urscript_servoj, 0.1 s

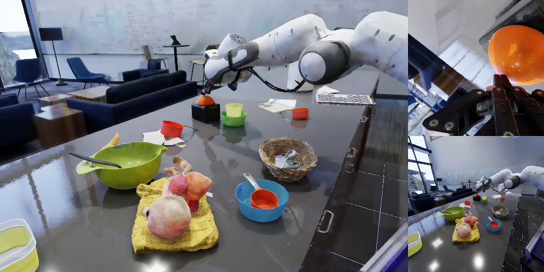R joints 3 64 -11 -49 17 157 -58, 956 -47 132, 71 -5 -71, -50 67 -55, 0. Camera -28 686 399, 75 -55 -37, -60 -80 -4
servoj([0.0526, 1.1094, -0.1865, -0.8508, 0.2946, 2.7486, -1.0081])
rq_move(254)

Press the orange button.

servoj([0.0518, 1.1109, -0.1871, -0.8438, 0.2938, 2.7375, -1.0063])
rq_move(255)
